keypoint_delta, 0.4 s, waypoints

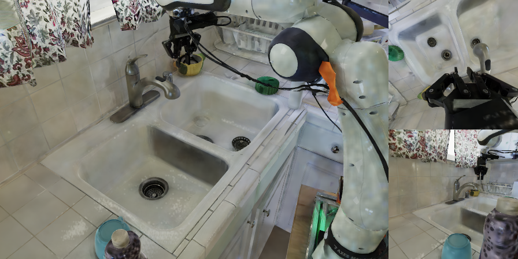R -39 501 995, 2 100 0, -84 2 -54, 35. Camera 733, 0 62 78, 100 0 0

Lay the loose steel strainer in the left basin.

R633603521514499483487500537
